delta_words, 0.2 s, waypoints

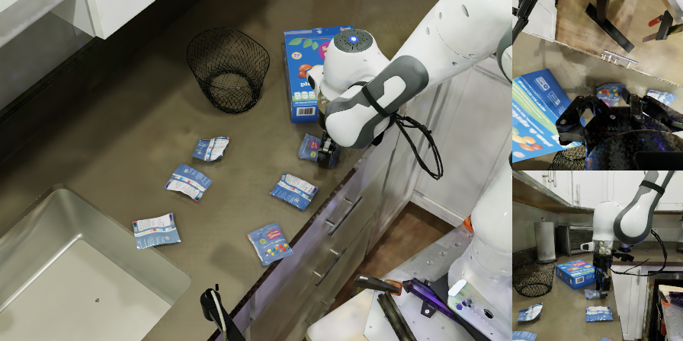R 159 1194 905, -3 100 2, -33 1 -95, 61. Camera 1202, 0 81 58, 100 0 0

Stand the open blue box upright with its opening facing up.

R left 16 up 30 near 2 cw 9 close 34
